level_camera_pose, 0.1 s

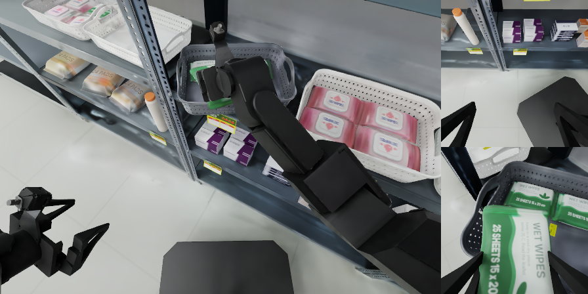R -10 344 390, -31 65 69, 91 1 40, 69. L -268 405 76, 33 71 62, 88 1 -48, 93. Base. Camera 466, 0 87 50, 100 0 0
R498586348469565569591501540069 L433601269533571562588501452093 B500500500

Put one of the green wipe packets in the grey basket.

R495585349458564564584501555062 L433601269533571562588501452095
